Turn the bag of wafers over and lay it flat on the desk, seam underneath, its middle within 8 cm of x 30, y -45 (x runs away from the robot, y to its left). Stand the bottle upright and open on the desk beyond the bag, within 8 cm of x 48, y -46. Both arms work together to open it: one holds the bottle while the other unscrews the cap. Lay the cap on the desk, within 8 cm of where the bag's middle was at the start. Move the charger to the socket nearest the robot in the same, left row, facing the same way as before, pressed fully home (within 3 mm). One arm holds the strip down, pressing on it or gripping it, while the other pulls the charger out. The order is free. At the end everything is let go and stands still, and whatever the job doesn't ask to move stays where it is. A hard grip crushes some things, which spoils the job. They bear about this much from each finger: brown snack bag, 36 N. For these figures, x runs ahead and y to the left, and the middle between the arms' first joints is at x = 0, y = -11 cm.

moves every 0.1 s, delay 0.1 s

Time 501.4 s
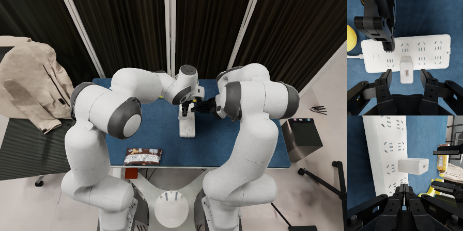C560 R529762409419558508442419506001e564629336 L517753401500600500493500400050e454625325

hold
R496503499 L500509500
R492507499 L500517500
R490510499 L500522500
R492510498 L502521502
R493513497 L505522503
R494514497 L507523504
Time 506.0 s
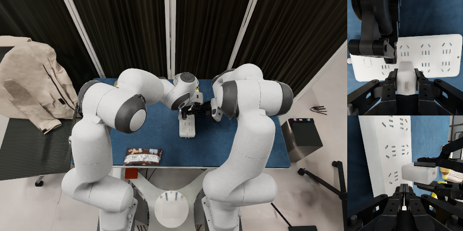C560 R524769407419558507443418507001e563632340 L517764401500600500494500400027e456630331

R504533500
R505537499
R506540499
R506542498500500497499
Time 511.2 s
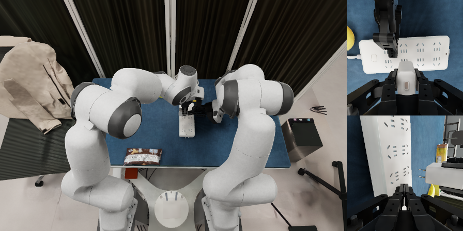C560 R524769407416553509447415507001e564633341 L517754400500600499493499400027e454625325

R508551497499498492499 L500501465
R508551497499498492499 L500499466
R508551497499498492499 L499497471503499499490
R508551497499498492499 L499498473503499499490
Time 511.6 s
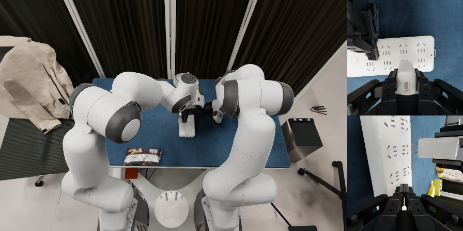C560 R524769407416553509447415507001e564633341 L517757390499600497492497400027e454623322

R508551497499498492499 L499498476503499499490
R508551497499498492499 L500498479
R508551497499498492499 L501497485
R508551497499498492499 L502499490
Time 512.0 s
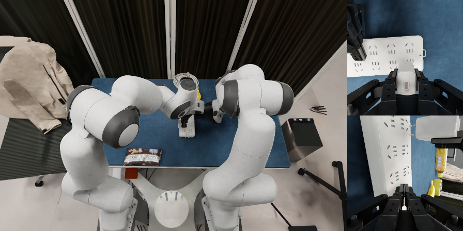C560 R524769407416553509447415507001e564633341 L516758383499600498492498400027e454622318

R508551497499498492499 L502501493
R508551497499498492499 L502503495
R508551497499498492499 L502503496
R508551497499498492499 L503503497
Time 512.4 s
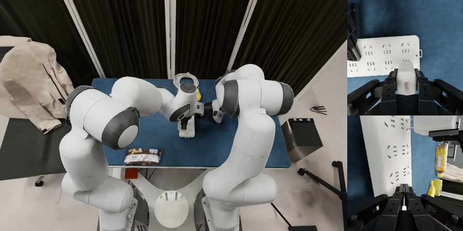C560 R524769407416553509447415507001e564633341 L516759381499600498492498400027e454621317

R508551497499498492499 L504503498
R508551497499498492499 L504503499
R508551497499498492499 L504504500
R508551497499498492499 L504503501
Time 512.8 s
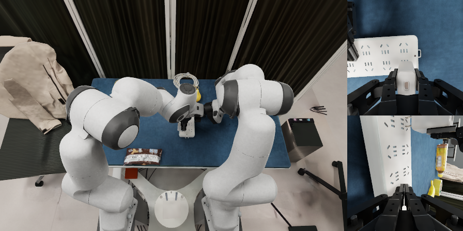C560 R524769407416553509447415507001e564633341 L516760380499600498493498400027e454621317

R508551497499498492499 L504503502
R508551497499498492499 L504503502
R508551497499498492499 L504503502
R508551497499498492499 L504503502
R508551497499498492499 L504503502
R508551497499498492499 L503503502
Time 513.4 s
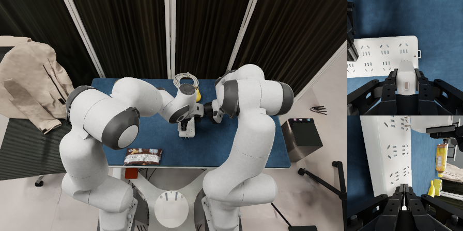C560 R524769407416553509447415507001e564633341 L516760380500600499493499400027e454621317

R508551497499498492499 L502502502
R508551497499498492499 L501502502
R508551497499498492499 L500502502
R508551497499498492499 L500502502
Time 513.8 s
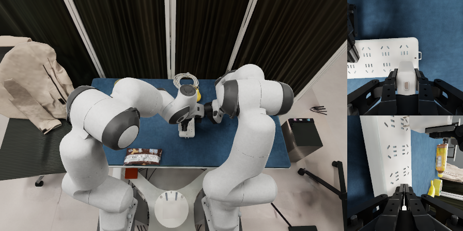C560 R524769407416553509447415507001e564633341 L517760380500600500493500400027e454621317

R508551497499498492499 L500502501
R508551497499498492499
R508551497499498492499
R508551497499498492499
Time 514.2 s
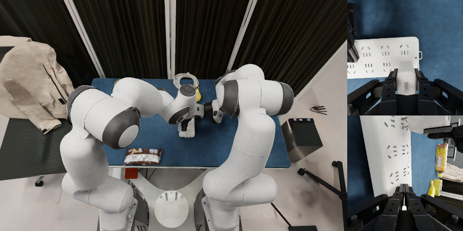C560 R524769407416553509447415507001e564633341 L517761380500600500493500400027e454622318

R508551497499498492499
R508551497499498492499
R508551497499498492499
R508551497499498492499
R508551497499498492499
R508551497499498492499
R508551497499498492499
R508551497499498492499
R508551497499498492499
R508551497499498492499
R508551497499498492499
R508551497499498492499 L499502500
R508551497499498492499 L499505500
R508551497499498492499 L499507500
R508551497499498492499 L499509500
R508551497499498492499 L500507500
R508551497499498492499 L501505501
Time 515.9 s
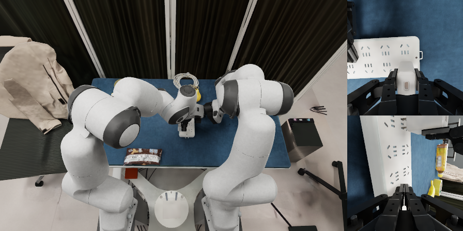C560 R524769407416553509447415507001e564633341 L517762381500600500493500400027e455622319

R508551497499498492499 L501504501
R508551497499498492499 L501502501
R508551497499498492499 L501502501
R508551497499498492499
R508551497499498492499
R508551497499498492499
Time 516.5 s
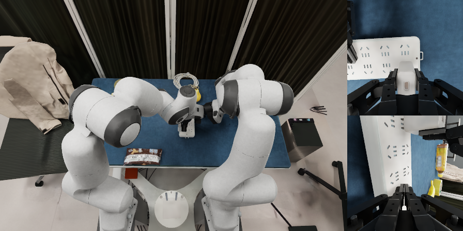C560 R524769407416553509447415507001e564633341 L517762381500600500493500400027e455622319

R508551497499498492499
R508551497499498492499
R508551497499498492499
R508551497499498492499
R508551497499498492499 L500502500
R508551497499498492499 L500504500
R508551497499498492499 L500506500
R508551497499498492499 L500508500
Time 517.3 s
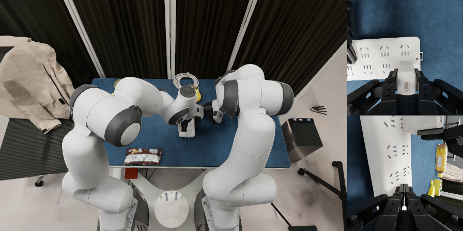C560 R524769407416553509447415507001e564633341 L517763381500600500493500400027e455623320

R508551497499498492499 L500510500
R508551497499498492499 L500512500
R508551497499498492499 L500515500
R508551497499498492499 L500518500
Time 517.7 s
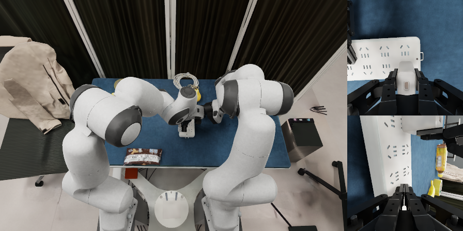C560 R524769407416553509447415507001e564633341 L517763381499600501493501400027e455623320

R508551497499498492499 L500522500
R508551497499498492499 L500525500
R508551497499498492499 L500528500
R508551497499498492499 L500532500
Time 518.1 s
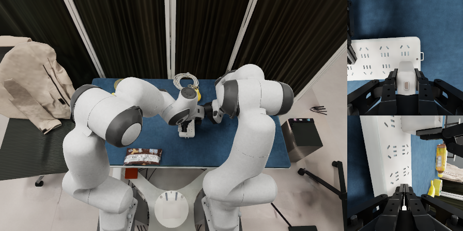C560 R524769407416553509447415507001e564633341 L517764381498600502493502400027e456623320

R508551497499498492499 L499535500
R508551497499498492499 L499538501
R508551497499498492499 L500500500500500500490
R508551497499498492499
